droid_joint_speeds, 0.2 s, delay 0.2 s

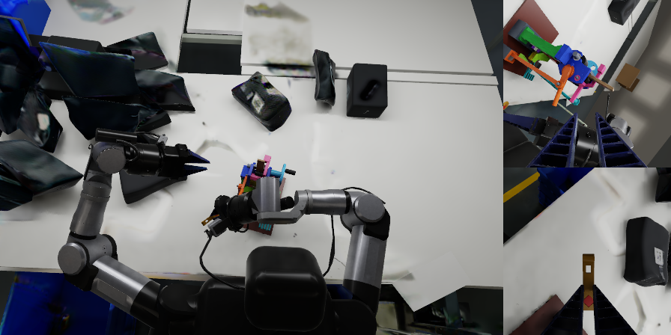R joints -94 -36 66 -108 92 -55 49, 295 169 245, -5 64 -77, 71 56 42, 13. L joints -52 79 -14 -85 131 81 29, 420 189 404, 21 -81 -55, 51 -39 77, 25. Camera 55 48 1298, 38 0 -93, 4 -100 2

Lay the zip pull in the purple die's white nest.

[0.00, -0.46, -0.14, -0.03, -0.09, 0.43, 0.10, 1.00, 0.33, 0.18, 0.23, -0.12, 0.35, -0.23, -0.36, 0.75]
